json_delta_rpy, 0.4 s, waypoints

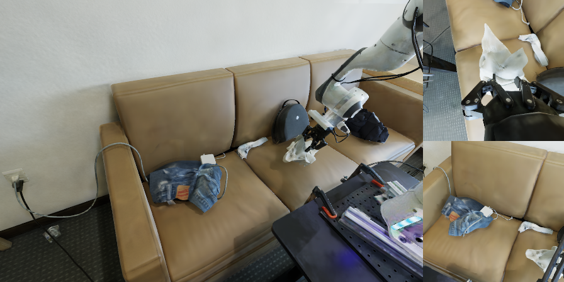R 461 -201 155, 12 45 -88, 96 -27 0, 54. Camera 43 607 835, 64 -38 -67, -46 -89 6

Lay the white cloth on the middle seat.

{"arm": {"position": {"x": -1.4, "y": 2.7, "z": -28.9}, "rotation": {"roll": -1.2, "pitch": 0.4, "yaw": 0.1}, "grip": 0.15}}
